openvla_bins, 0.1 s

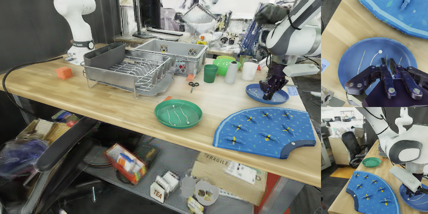R 488 -46 824, -2 84 55, -96 13 -24, 16. Camera 414, 2 -84 -54

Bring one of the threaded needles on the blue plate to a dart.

127 125 129 128 128 128 45
